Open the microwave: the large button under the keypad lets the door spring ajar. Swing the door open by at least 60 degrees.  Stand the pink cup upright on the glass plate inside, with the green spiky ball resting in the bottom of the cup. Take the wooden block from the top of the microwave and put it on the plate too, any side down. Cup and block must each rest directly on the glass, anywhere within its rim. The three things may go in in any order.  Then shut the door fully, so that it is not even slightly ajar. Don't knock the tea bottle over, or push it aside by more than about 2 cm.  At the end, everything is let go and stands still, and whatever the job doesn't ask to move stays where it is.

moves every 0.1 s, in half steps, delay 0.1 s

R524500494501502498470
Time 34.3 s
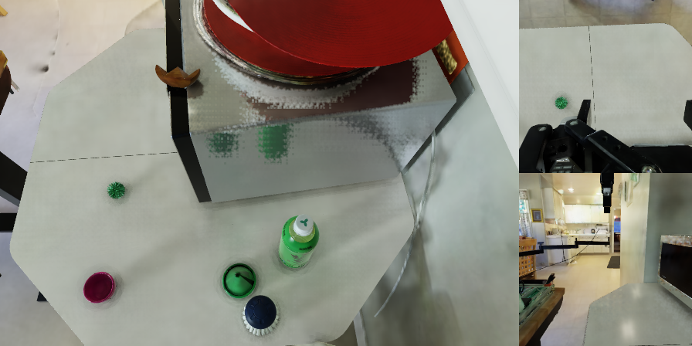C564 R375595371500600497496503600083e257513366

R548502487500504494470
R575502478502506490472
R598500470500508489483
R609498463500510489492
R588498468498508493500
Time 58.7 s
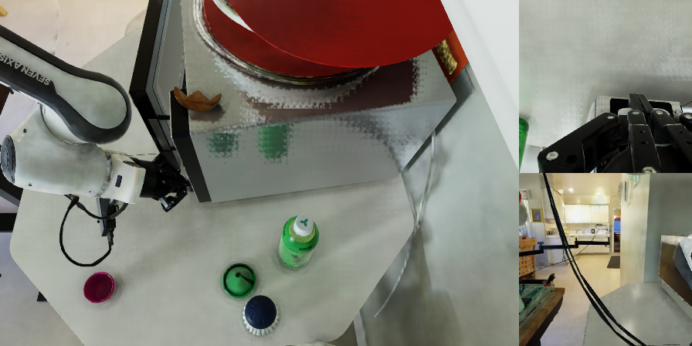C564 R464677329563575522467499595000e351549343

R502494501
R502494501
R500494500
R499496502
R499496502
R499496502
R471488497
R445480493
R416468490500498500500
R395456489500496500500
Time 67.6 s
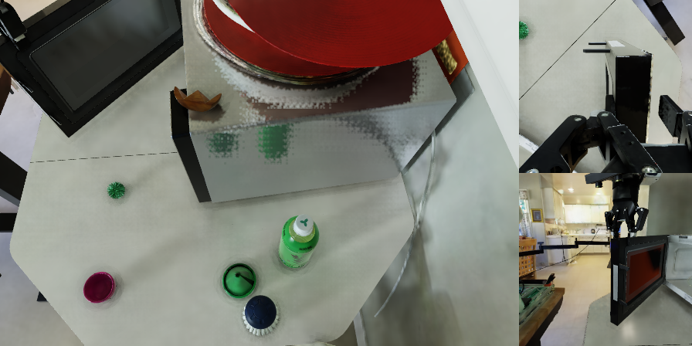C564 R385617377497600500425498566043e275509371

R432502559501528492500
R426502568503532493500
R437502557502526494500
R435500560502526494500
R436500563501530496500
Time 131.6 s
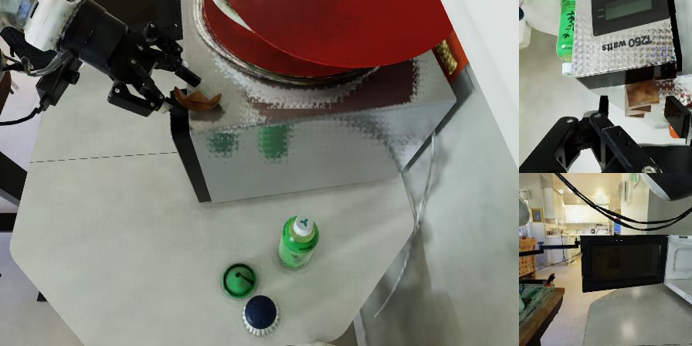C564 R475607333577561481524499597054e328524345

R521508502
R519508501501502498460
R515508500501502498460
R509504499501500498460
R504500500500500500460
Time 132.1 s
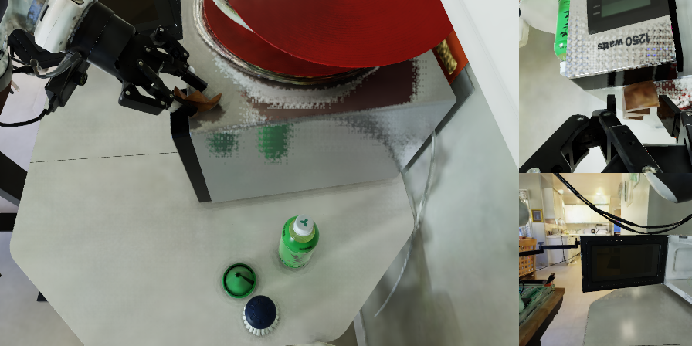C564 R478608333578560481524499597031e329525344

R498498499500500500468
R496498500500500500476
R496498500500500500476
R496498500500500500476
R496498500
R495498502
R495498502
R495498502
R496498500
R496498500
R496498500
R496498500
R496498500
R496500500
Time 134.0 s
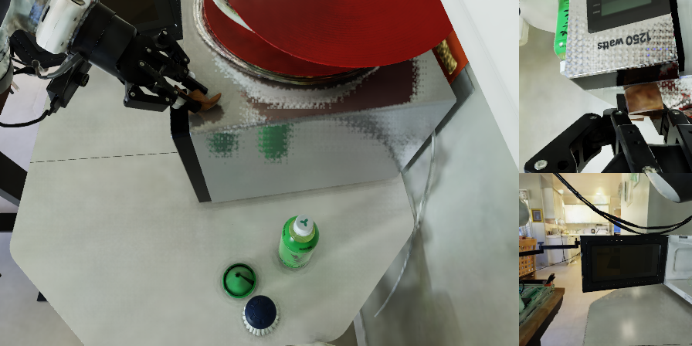C564 R478608333578560481525499597024e329525345

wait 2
R491472501
R480446501
R451446509
R423458515
R401476521
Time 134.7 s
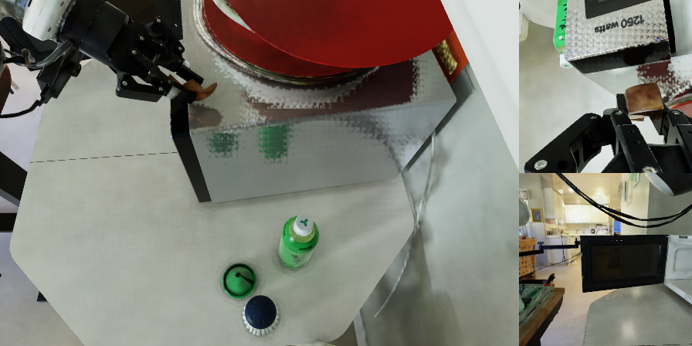C564 R475601335578559481524499597024e325522347

R417490515
R415502518
R416510523
R408516531
R429510522
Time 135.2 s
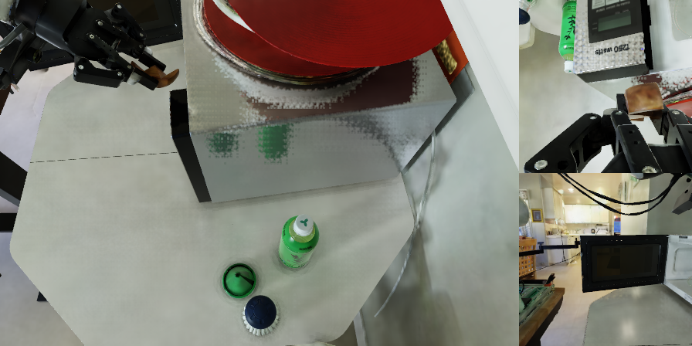C564 R459602339578560481524499597024e316515354

R435518528
R439528536
R436540548
R453530537500500500490
R466536536499500497490
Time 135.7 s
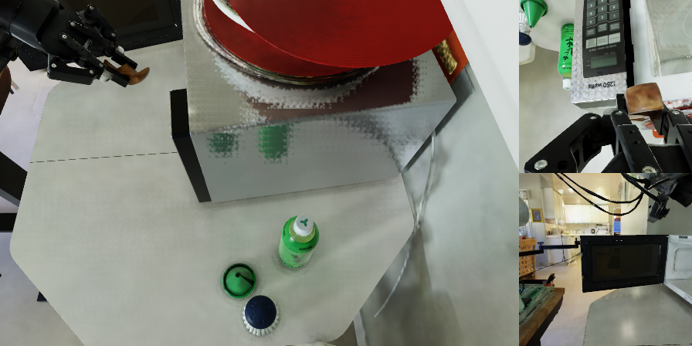C564 R447608346577561483523498597024e310513359

R475544537497498497490
R479558543
R490546537
R499552540497498497490
R507558543
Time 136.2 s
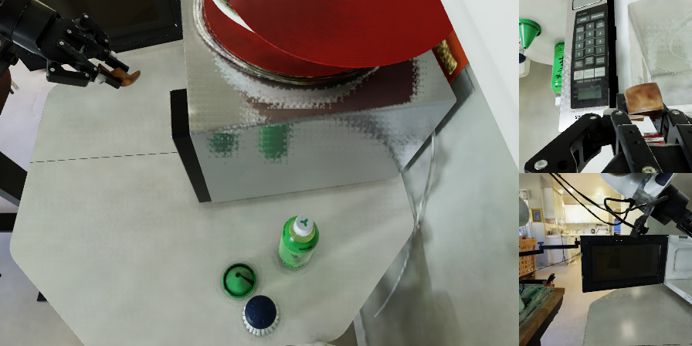C564 R441617353577562484522499598024e310512361

R512572552498496495490
R515560544
R519566550500494496490
R523568552501494496490
R525576557501494496490
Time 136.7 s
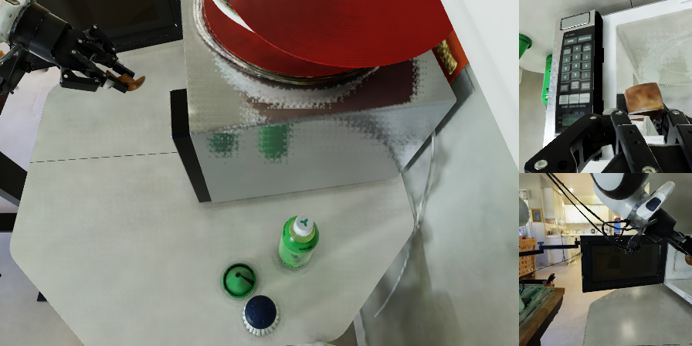C564 R439629360578561485520500598024e314514360

R524562548501494498490
R533564552501492498490
R543566554501490496490
R554572560500488496490
R552556553501490496490
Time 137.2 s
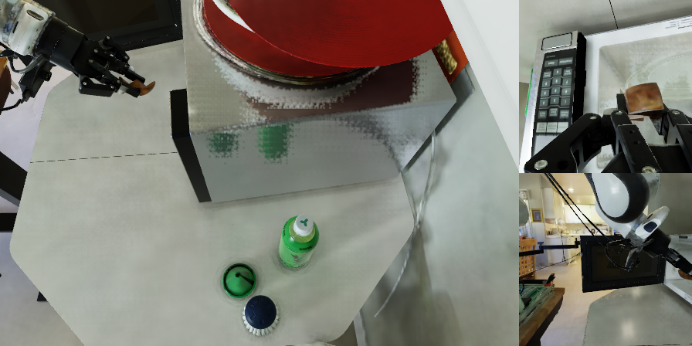C564 R440641367578561487515501599024e322518357

R569554553503490497490
R585550553503486497490e581566446
R599550554501484496490e589578443
R586542545501486496490
R592542539501488498490
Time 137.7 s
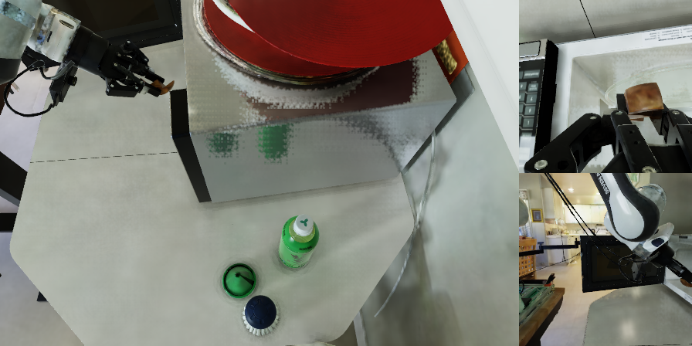C564 R449649375579561494509499600023e332525352

R600538535501490498490
R612534538499488497490
R596528536501490498490
R598530534500492500490
R602530531502494501490
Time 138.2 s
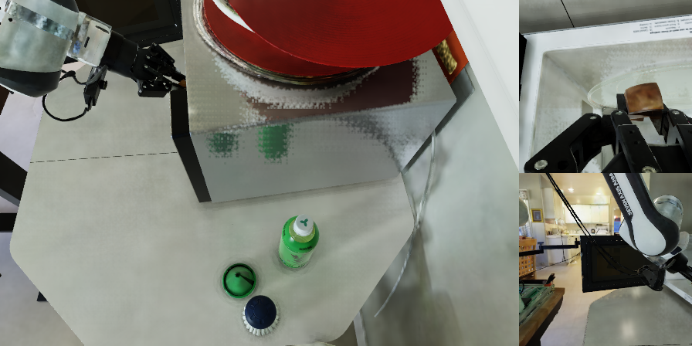C564 R462654380581559497504500600023e342535349

R612530533e570592487
R592526528e557580486
R589528524
R582530522503498503490
R579526518
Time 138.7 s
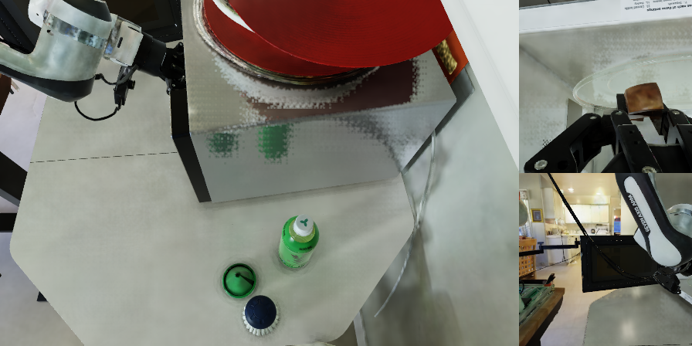C564 R475656383581559498502500600024e349544348

R566522518
R556526516
R549528513
R543528511
R536524508
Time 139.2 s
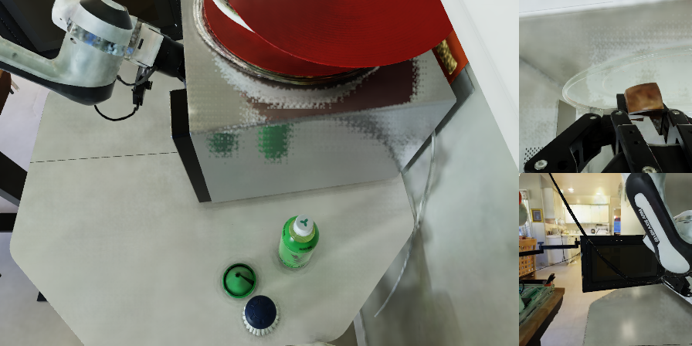C564 R482659385581558498502500600024e354551349

R532524506
R530524505
R528526505
R528528505
R526526506
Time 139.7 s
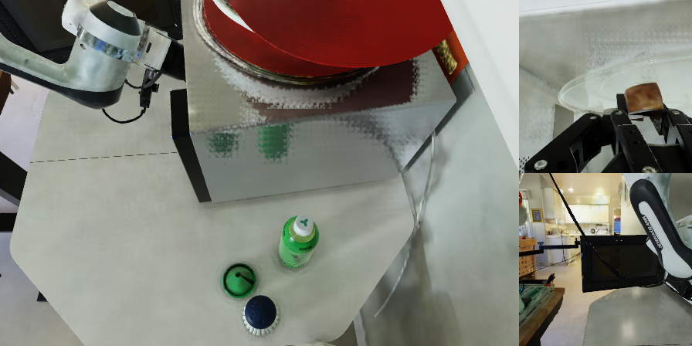C564 R485662385581559498502500600024e356554349

R524520505
R521516506
R517512505
R516510504
R516510504
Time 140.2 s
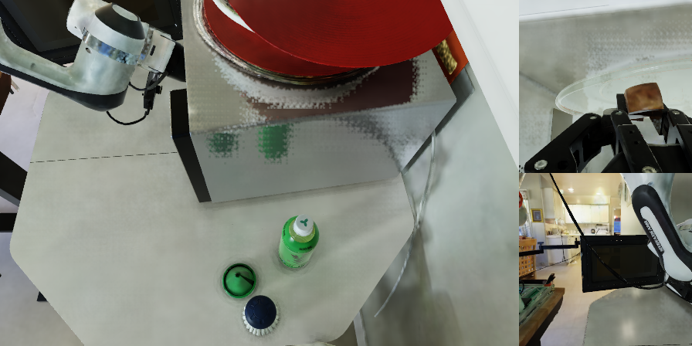C564 R486663386581559499502500600024e357556349

R516510502
R514510501501498503518
R510510502501498503518
R506508500501500503518
R502504501500500500511
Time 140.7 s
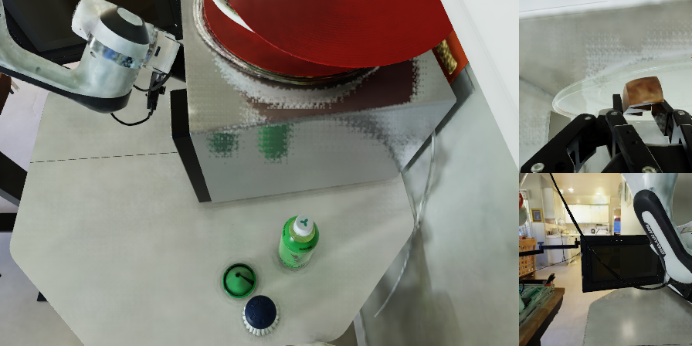C564 R488664386580560499501499600040e358558349

hold
R497496501
R498494499
R498494499
R498494499
R498494499
R498494499
R498494499
R498496499
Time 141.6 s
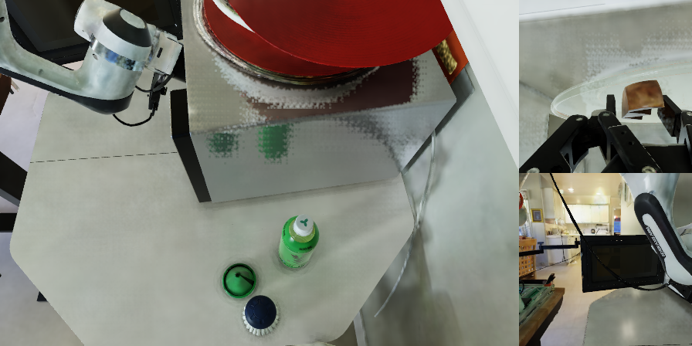C564 R488665386580560500501499600042e358559349

R498496499
R498496499
R496498499
hold
hold
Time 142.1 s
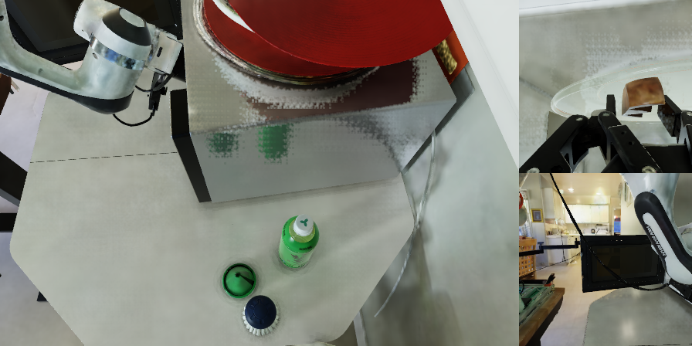C564 R488664386580560500501500600042e358559349

R496500499
hold
hold
hold
hold
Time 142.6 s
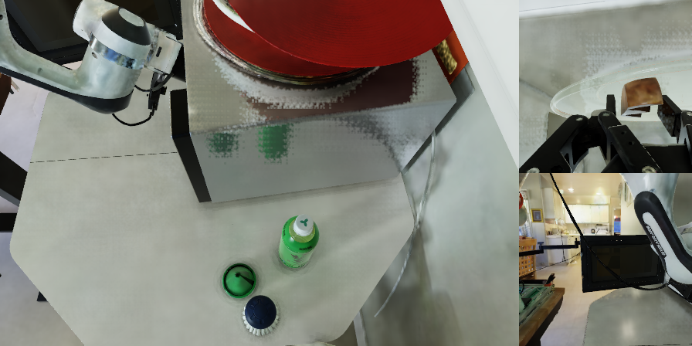C564 R488664386580560500501499600042e358559349

hold
hold
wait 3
R494482498
R490464498
R471452497501500503500
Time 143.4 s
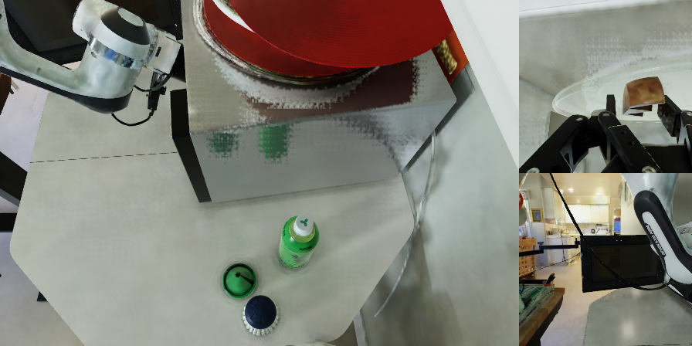C564 R487663386581559499501500600042e357557349

R451448498
R424456496502500505500
R404466492502500507500
R399474490502500507500
R395472489499502508500
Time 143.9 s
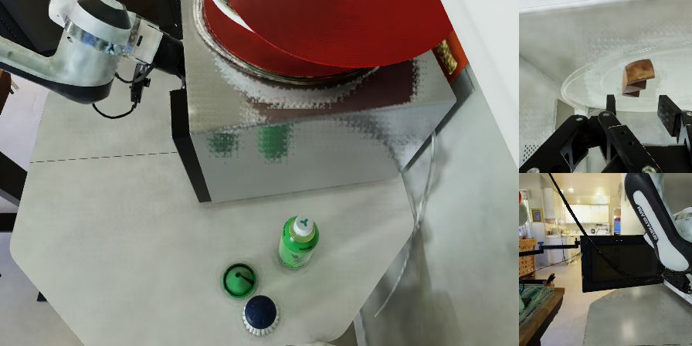C564 R477656385579561500501499600042e351546348

R400470491499504508500
R409468492499506508500
R425468494500506506500
R439468495500508506500
R452472496502508507500
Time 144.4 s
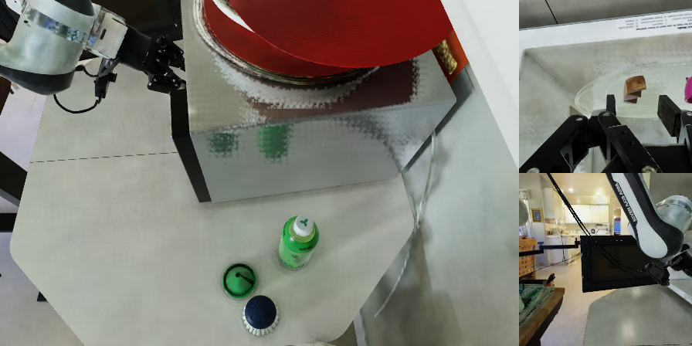C564 R462653383576565498503500600042e343535349

R462474498502508507500
R468478498502506507500
R475482499500504506500
R479484498500504506500
R482484497500502506500
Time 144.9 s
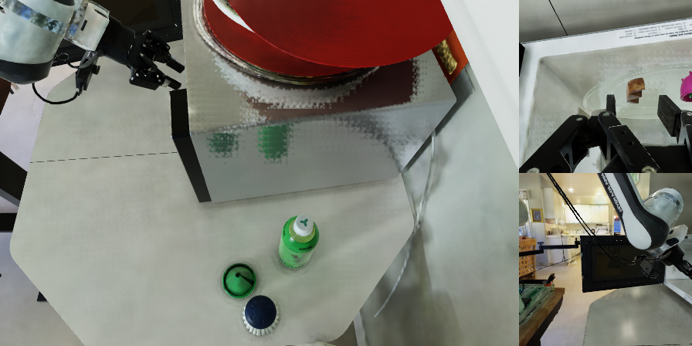C564 R455650383574567495507499600042e338530351

R484484498500502506500
R487484501500500506500
R492486503
R498488506
R502490507
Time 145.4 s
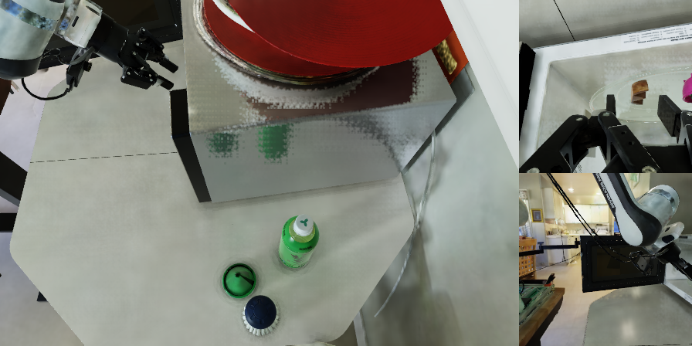C564 R452649382573568493510500600042e335527353

R503492508
R505494509
R506494507
R509496506
R509498506
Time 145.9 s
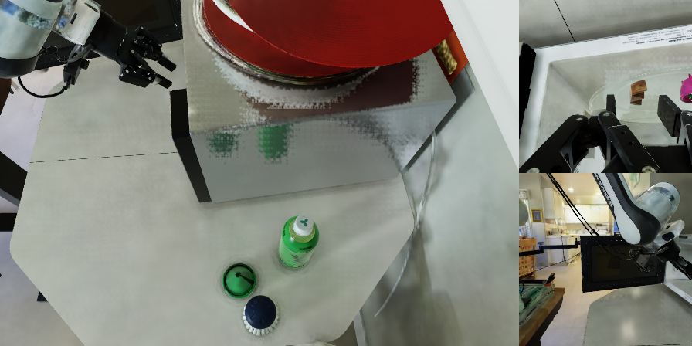C564 R452648382572569494508500600042e335527353

R507500505
R505502504
R504504501
R502506501
R502506501
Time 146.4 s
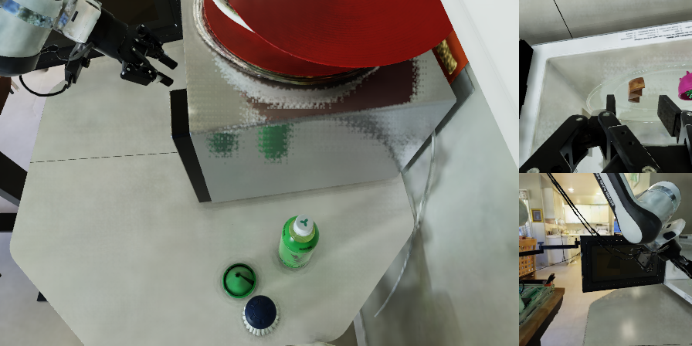C564 R453647382572569494508500600042e335527353

R502506501
R502506501
R502504501
hold
hold
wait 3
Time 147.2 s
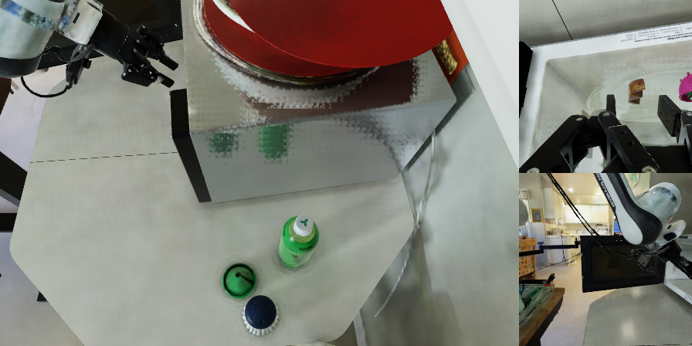C564 R453648382572569495508499600042e334526353

hold
R470484499502506507500
R443468497502510512500
R403440500501514520500
R371416501498514523500
R349396511496510522460
R376416503492506514460
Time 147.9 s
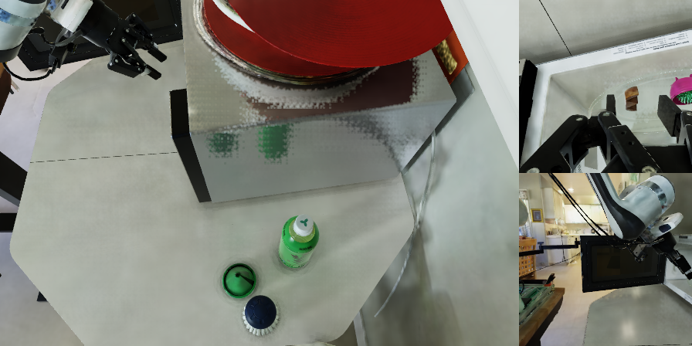C564 R443641386562578495514495599039e326521358

R376424503491502512460
R397450494492502510471
R399456505493498512480
R407462506492496510490
R405458518491494512500
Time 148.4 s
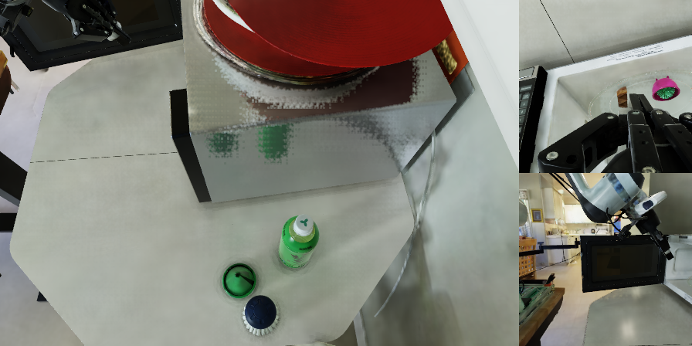C564 R430628390557582496514495599000e307511368

R406462519492494510500
R388446529493490512500
R370434535492488514500
R354422543491486518500
R343414550492484520500
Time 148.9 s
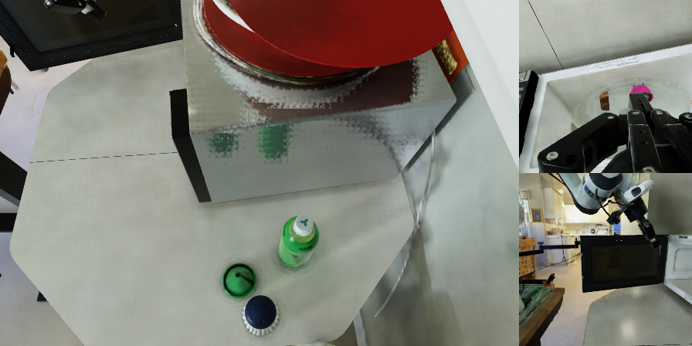C564 R417617400553585500507496600000e288509372

R372440529493490517500
R373444527493488517500
R372448529494488521500
R376456537493486523500
R381460541495484524500
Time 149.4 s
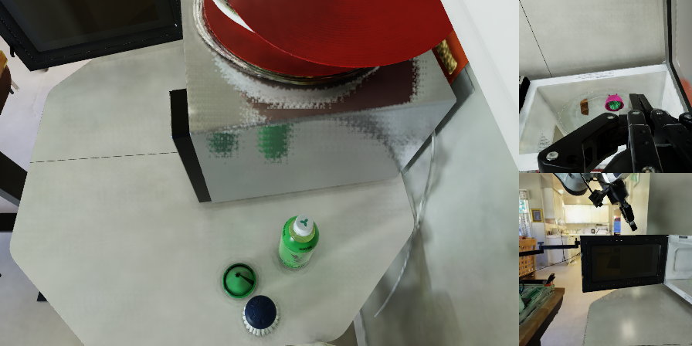C564 R398603411546589503498497600000e266510367

R391464541494484521500
R417480525495488519500
R424488530494484521500
R423496536492482525500
R417498547492478527500e496502488
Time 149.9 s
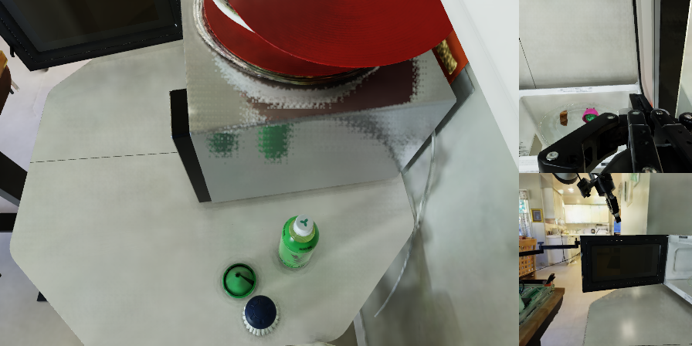C564 R384596420538592507488498599000e257513361

R431500537493482523500e498502493
R432506542490480524500
R428512547488476525500
R424518556487474527500
R427540559487474527500
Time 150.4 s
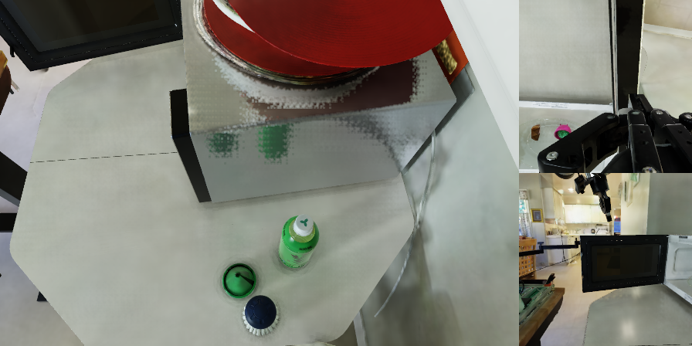C564 R374595431527596510474498596000e259513359

R435560556487476527500
R449564538487482523500
R462580519488488519500
R474592507490494515500
R481580499492496510500
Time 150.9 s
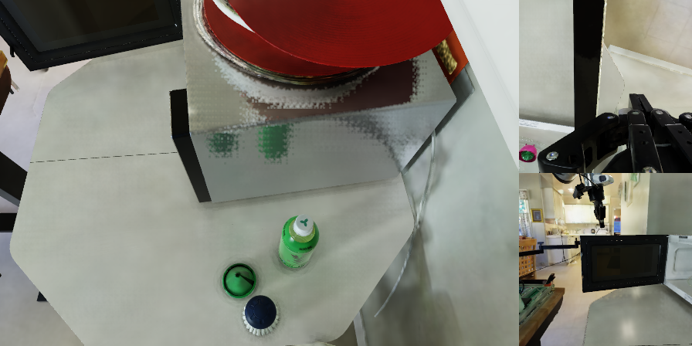C564 R367604439516598508463498593000e265511361

R484580496495498507500
R486578492496498505500
R485568490
R484562487
R491546464
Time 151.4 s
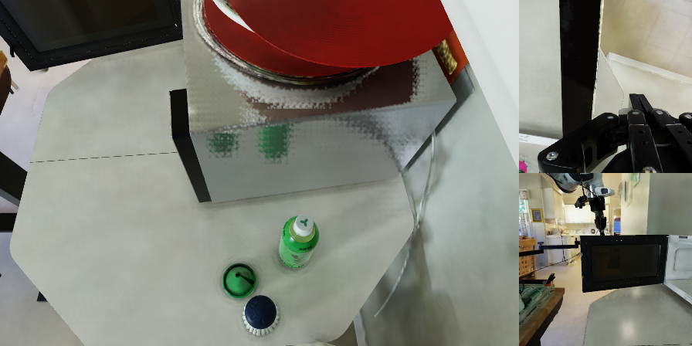C564 R367615440514599508462498593000e270509364

R498532439
R507520412
R515512392
R517508382
R506506403
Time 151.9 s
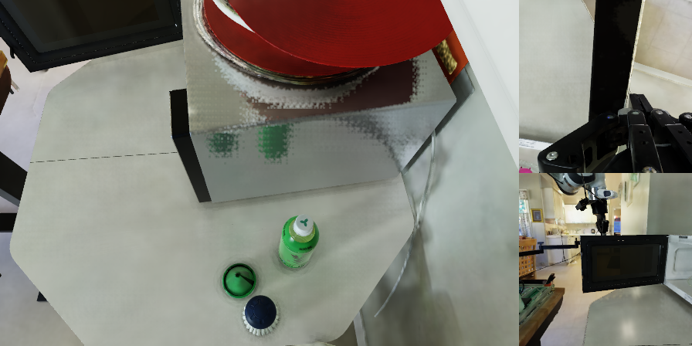C564 R371617430513599508462497592000e270509363

R508508402
R510510403493500502500
R517512393493500502500
R511512406493500502500
R517512403493500502500
